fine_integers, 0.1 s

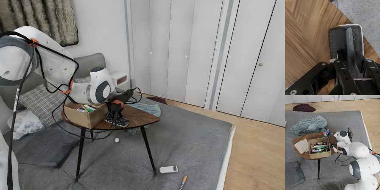R 587 -5 60, 33 -7 -94, -93 16 -34, 28. Camera -84 -475 567, 83 38 -41, 42 -91 -1
58706,-543,5997,-18656,22256,-3943,2778

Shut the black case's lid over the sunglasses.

57146,111,5490,-19855,23282,-1433,2768
